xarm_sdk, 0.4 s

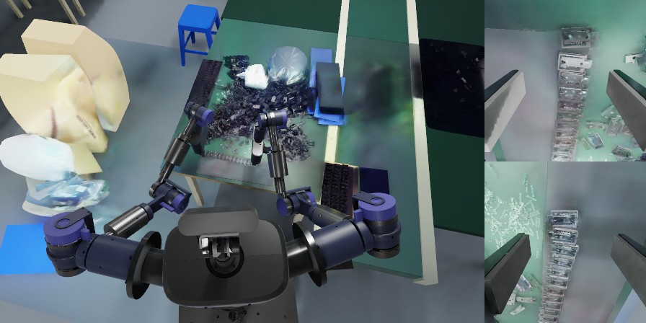R 495 -126 73, 3 7 -100, -99 15 -2, 61. L 562 116 66, -2 -5 -100, 98 -20 -1, 61. Camera -179 -49 1296, 47 -1 -88, -6 -100 -2
right.set_servo_cartesian([494.7, -126.4, 72.6, -179.1, 4.0, -98.4])
right.set_gripper_position(573)
left.set_servo_cartesian([562.0, 116.0, 66.1, -179.6, 3.0, 78.3])
left.set_gripper_position(573)

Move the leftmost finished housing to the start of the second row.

right.set_servo_cartesian([494.7, -126.7, 72.3, -179.1, 3.9, -98.4])
right.set_gripper_position(570)
left.set_servo_cartesian([575.5, 131.7, 48.1, -179.7, 3.2, 80.0])
left.set_gripper_position(463)
